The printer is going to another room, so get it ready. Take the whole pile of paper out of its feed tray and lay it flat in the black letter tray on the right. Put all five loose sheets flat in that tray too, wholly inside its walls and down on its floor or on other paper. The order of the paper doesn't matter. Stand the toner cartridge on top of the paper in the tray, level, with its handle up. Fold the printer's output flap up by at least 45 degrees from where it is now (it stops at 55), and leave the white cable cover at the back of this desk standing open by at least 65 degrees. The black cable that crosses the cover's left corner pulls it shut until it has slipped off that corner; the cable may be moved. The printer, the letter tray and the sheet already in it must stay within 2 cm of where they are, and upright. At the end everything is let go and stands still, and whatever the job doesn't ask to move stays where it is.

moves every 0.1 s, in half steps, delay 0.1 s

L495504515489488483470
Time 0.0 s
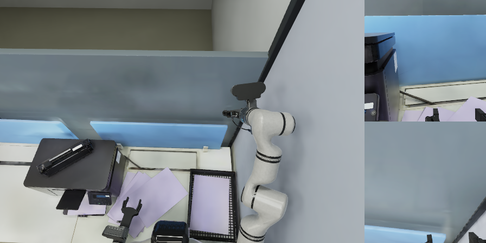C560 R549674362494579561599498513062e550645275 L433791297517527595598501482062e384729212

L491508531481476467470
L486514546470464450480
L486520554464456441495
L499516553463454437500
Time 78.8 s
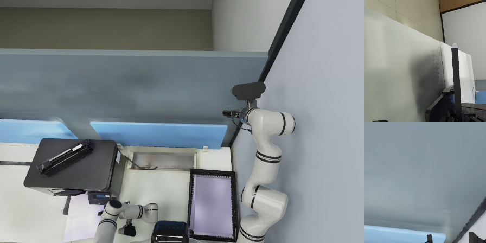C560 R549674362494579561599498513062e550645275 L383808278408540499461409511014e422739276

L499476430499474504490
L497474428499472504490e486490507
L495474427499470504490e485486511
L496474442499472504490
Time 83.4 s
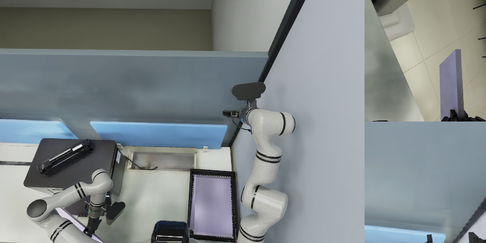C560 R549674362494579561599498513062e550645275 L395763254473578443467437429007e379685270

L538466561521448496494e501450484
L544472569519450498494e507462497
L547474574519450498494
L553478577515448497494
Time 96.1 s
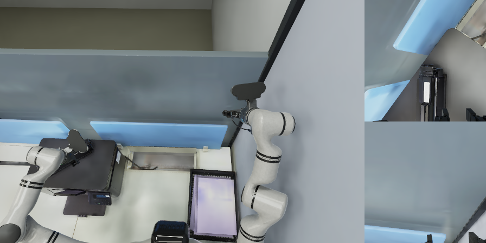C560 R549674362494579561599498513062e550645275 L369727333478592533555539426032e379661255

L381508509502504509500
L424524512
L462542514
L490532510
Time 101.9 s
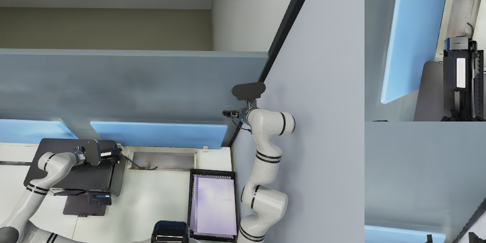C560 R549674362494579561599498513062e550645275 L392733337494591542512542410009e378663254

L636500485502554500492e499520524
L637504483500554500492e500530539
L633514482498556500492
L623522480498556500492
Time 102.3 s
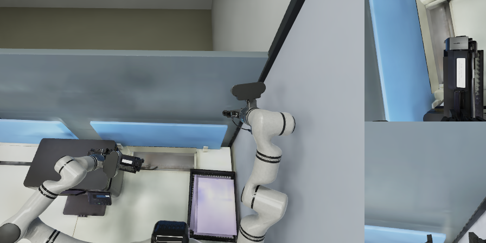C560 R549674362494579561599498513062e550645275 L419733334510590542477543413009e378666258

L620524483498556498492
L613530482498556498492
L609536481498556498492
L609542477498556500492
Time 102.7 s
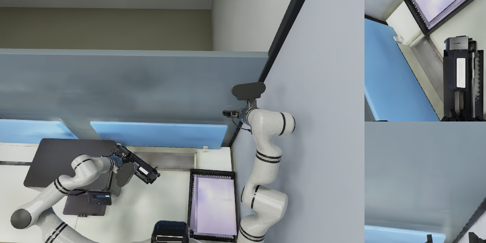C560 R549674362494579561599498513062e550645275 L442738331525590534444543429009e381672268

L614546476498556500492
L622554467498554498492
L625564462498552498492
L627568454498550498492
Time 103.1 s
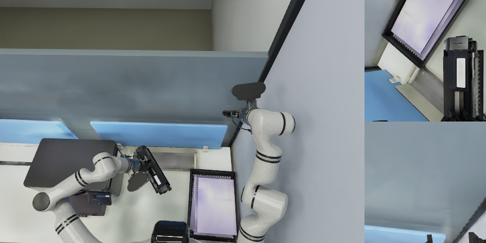C560 R549674362494579561599498513062e550645275 L463748326536591522421542455009e389681280

L625568454498546498492
L627566452498542498492
L628562450498540498492e594562549
L633554443498534498492e604556541
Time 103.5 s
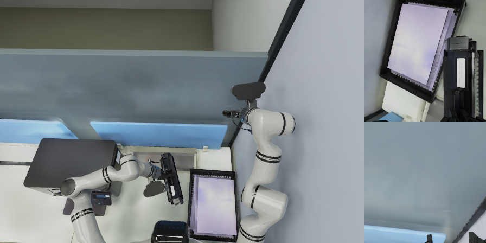C560 R549674362494579561599498513062e550645275 L487761318541591510411542481009e403691291

L632550439498526500492
L635542437498520500492
L636538440498518498492
L635538435500518500492
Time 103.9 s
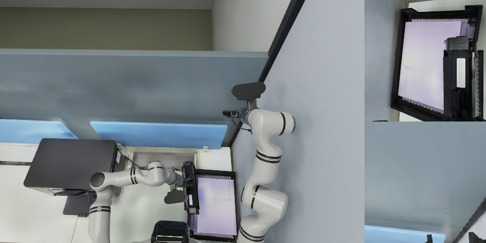C560 R549674362494579561599498513062e550645275 L512771309542591504410542494009e424699297

L633538433498516500492
L623540435498516500492e618534477
L609546440500514500492e610536467
L573562455498510502492
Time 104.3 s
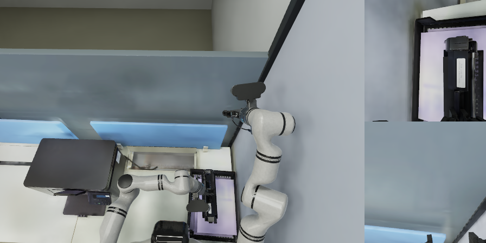C560 R549674362494579561599498513062e550645275 L536778300543590500410543502009e447704295

L546572467498508500492
L522576482
L516574483
L509554486
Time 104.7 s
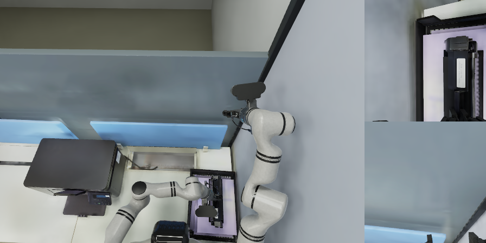C560 R549674362494579561599498513062e550645275 L545792296543590499410543505009e457710290

L505538487
L506524489e509496498
L502522490e508492500
L503508495
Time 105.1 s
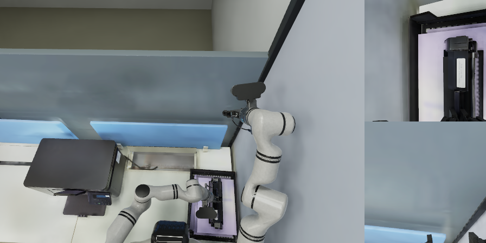C560 R549674362494579561599498513062e550645275 L546799295543590498410543505009e459713288

L501506494
L499504494
L499504494
L499504494
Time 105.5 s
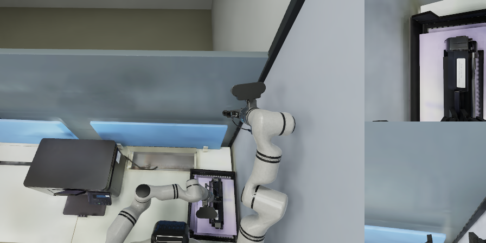C560 R549674362494579561599498513062e550645275 L546799295543590498410543505009e459713288

L497504493
L499504496
L499504496
L499502496
L497502495
L498502498
hold
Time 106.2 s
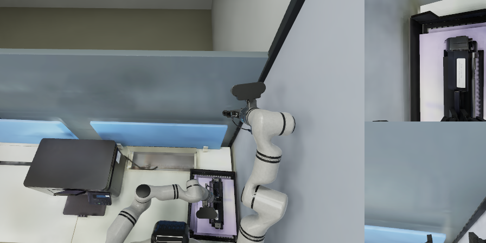C560 R549674362494579561599498513062e550645275 L546800295543590498410543506009e459713288

hold
hold
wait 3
L498500498500500500514
L498500498500500500511
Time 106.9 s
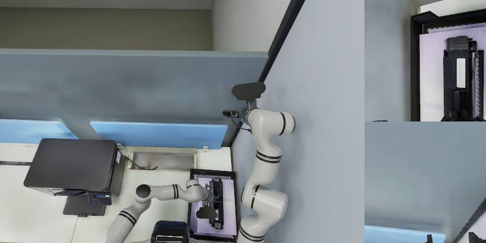C560 R549674362494579561599498513062e550645275 L546800295543590498410543506010e459713288

L498500500500500500509
L501498506
L501498506
L501498506
L501498504
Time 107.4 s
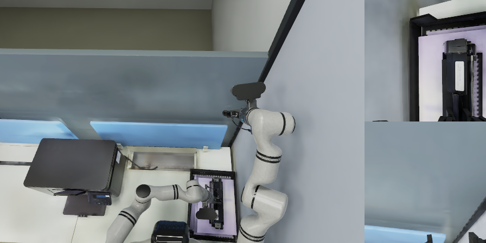C560 R549674362494579561599498513062e550645275 L546800294543590497410543506019e459713288

hold
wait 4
L492482500
L484464500
L465452509
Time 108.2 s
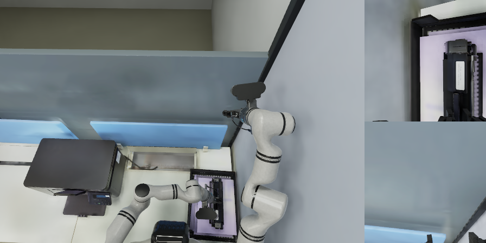C560 R549674362494579561599498513062e550645275 L545797294543590497410543505019e457712289

L453448516
L429436525
L410426529
L402424536
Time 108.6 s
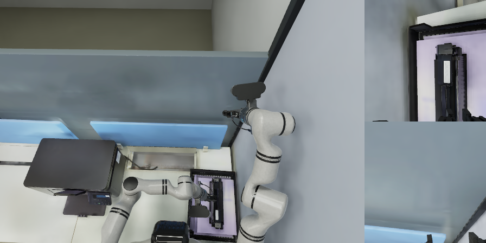C560 R549674362494579561599498513062e550645275 L535786295543590497410543507019e446705294

L402426536
L424444528
L446462521
L474480509
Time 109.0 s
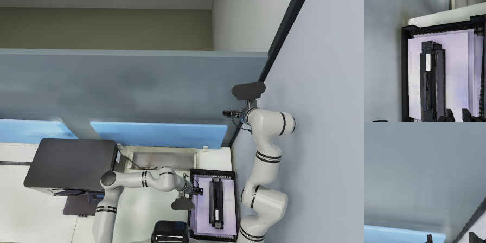C560 R549674362494579561599498513062e550645275 L519773301543590498410543506019e430698298

L489494502
hold
hold
hold
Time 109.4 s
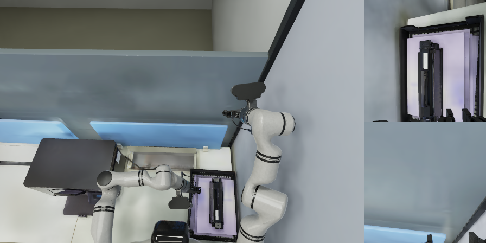C560 R549674362494579561599498513062e550645275 L517771302543590498410543506019e428697298

hold
hold
hold
hold
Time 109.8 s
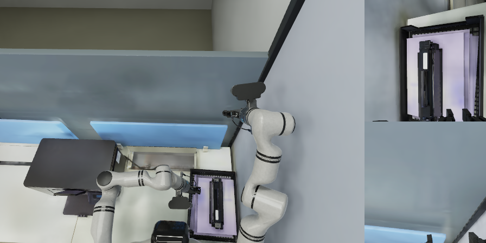C560 R549674362494579561599498513062e550645275 L516771302543590498410543506019e428697298

hold
hold
hold
hold
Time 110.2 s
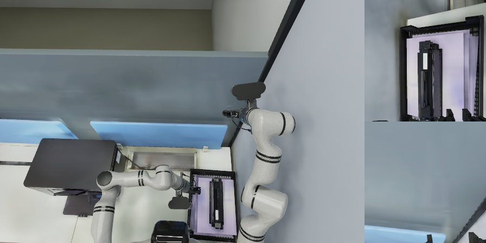C560 R549674362494579561599498513062e550645275 L516771301543590498410543506019e428697298

hold
hold
hold
hold
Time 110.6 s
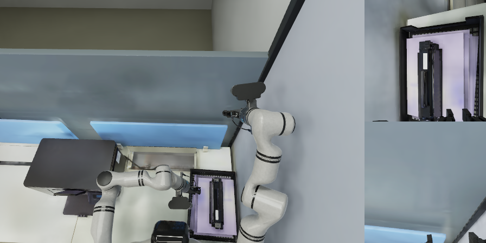C560 R549674362494579561599498513062e550645275 L516771301543590498410543506019e428697298

done
